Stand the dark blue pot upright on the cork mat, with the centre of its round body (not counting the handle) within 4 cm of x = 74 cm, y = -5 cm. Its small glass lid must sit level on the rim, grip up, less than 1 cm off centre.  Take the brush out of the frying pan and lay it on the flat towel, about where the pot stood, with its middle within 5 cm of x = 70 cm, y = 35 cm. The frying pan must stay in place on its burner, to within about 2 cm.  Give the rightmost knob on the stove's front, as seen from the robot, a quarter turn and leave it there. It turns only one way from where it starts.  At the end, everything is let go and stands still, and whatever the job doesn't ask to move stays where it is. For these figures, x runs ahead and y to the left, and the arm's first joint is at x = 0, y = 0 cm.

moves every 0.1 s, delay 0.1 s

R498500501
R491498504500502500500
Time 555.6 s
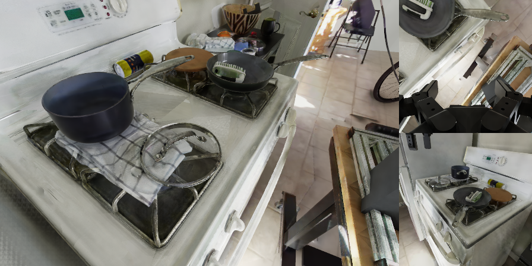C546 R581514359502600500597498524085

R481497508500504500500
R468496512501506500500
R457497514501507501500
R446499515501509501500
R436502514501511501500
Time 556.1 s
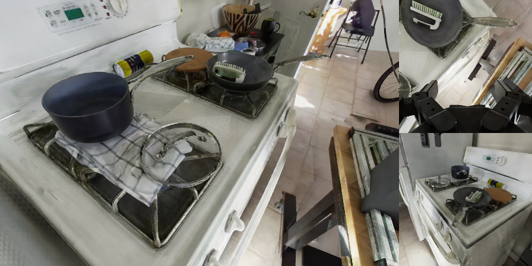C546 R566512364501600501599499515085

R425506511501512501500
R416511506501513501500
R410518499500513502500
R405525491500513502500
R403531482500513502500
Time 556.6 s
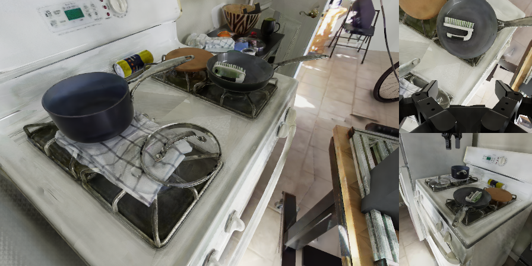C546 R528518365499600502600501495085

R403537473500514501500
R406541465500514501500
R413545459499513502500
R421546455499511502500
R431546453499510501500
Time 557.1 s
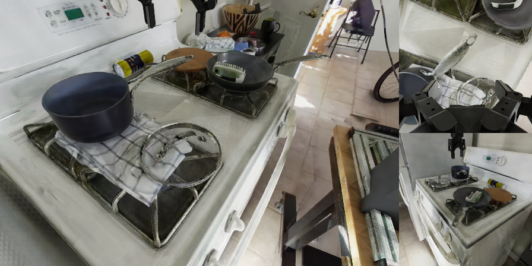C546 R488535348496600502597504474085

R442541454500509501500
R455537459500507501500
R468529468499505501500
R481519480499503500500
R492509491
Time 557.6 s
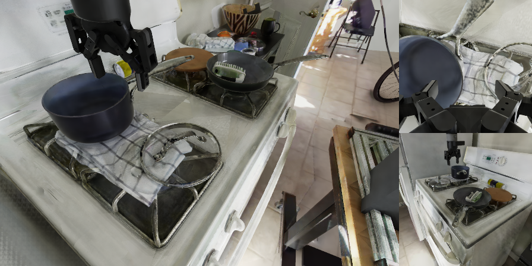C546 R469549331495600502593506464085

R498504497
R500502499
R500502499
R501502499
R501502499
R501502499
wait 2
R499507500500502499462
R497512500500504499462
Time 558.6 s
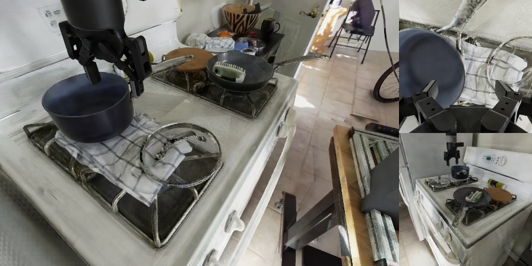C546 R468551331495600502593505464084

R496517500500505499462
R497513501501504500478
R498513501501502500493
R499514500
R500517500
